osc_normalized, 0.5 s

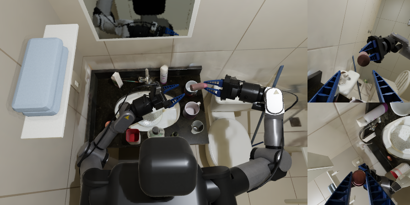R 443 -256 287, 38 89 -24, -55 1 -84, 25. L 421 -126 284, 37 -92 11, -90 -33 28, 61. Camera 40 -3 1106, 37 0 -93, -4 -100 -2

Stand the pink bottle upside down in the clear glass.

[-0.001, 0.001, -0.001, -0.001, -0.001, 0.007, 1.00, -0.035, -0.067, 0.023, -0.048, -0.016, -0.050, -0.19]
